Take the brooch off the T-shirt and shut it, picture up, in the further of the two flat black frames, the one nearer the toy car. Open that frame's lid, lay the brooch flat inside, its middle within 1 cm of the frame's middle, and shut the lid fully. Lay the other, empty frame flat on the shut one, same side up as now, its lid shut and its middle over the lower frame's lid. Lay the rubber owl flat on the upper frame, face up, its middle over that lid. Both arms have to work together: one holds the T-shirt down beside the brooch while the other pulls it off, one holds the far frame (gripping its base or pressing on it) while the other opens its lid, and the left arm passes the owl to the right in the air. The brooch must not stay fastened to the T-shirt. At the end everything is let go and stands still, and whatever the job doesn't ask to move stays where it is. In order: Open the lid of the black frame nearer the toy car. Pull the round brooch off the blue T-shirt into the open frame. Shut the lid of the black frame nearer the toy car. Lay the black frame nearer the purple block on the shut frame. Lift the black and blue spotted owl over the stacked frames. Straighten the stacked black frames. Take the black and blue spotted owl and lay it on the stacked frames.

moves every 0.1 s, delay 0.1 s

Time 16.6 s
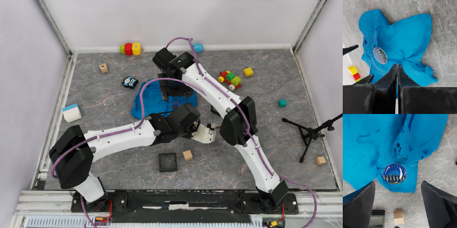C560 R500710391493593535598501519068 L509709369536577552488559420000

L498506499
L497507499
L498507498
L497506499
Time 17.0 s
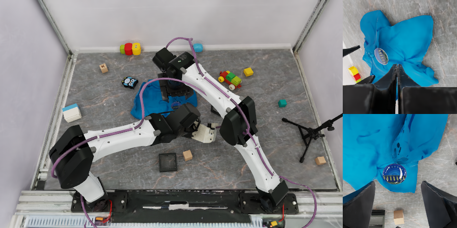C560 R500710391493593535598501519068 L509709369537577552488560421000

L497505499
L497504498
L498503498
L498503498
L498502499
L498502499
L498502499
hold
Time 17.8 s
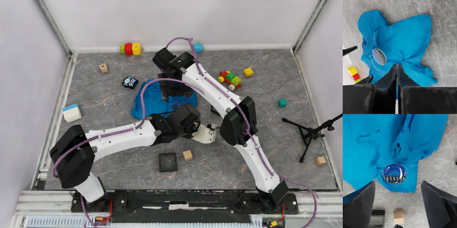C560 R500710391493593535598501519068 L509710369536578552487559420000

hold
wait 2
R500504497 L499502501
R499508496 L498505502
R498516493499500500492 L495513505
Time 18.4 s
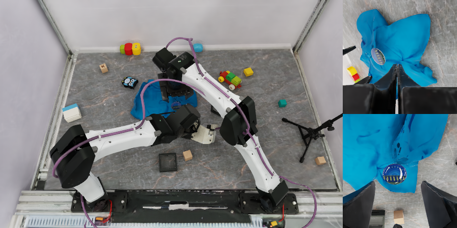C560 R500711391493593535598500519068 L509711369535578551487559420000

R496517491500500501492 L493519508
R494512493502500503494 L495517509
R492507496504500504500 L500512508
R492504499504500504500 L506503506501501496500
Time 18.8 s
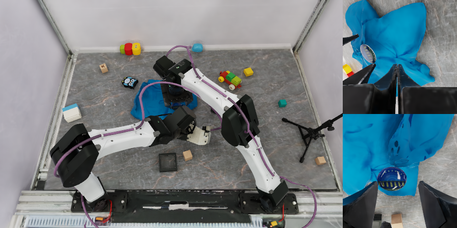C560 R501719389495595532598498519060 L504717370532580551486557419000

R493506500503501503500 L509498504501501495500
R494502501502501503500 L508497503501501496500
R495498500502501503500 L507497502501501497500
R496496499502501502500 L506498502501501497500
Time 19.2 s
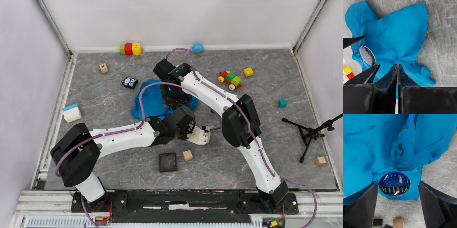C560 R500721389494594534598499520060 L504718371533579551486558420000

R497496498 L505498502501501497500
R498496497 L505498502
R498496496 L503499501
R498496497501501501465
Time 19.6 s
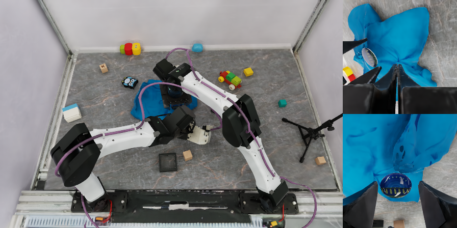C560 R500722389493594534598500519060 L506717371535578552487559420000

R498495498501500501465
R499496500501500501476
R500498501501500501484
R500498501500500501484
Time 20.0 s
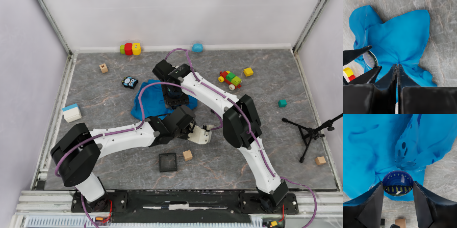C560 R499721388493594534598501519042 L506717371536578552487559420000

R500498501500500500484
R500498501 L498505504
R500498501 L498509508
R500498501 L497521513
